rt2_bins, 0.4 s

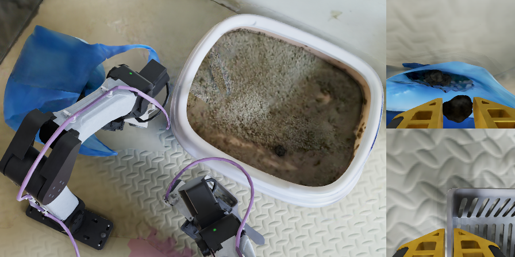R 139 -36 26, 18 26 -95, 96 -26 11, 3. L 250 272 63, -7 57 -82, -94 -32 -14, 21. Camera 39 -65 1136, 24 11 -97, 41 -91 0

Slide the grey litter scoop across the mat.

0 128 128 128 128 128 128 255 128 128 128 128 128 129 209
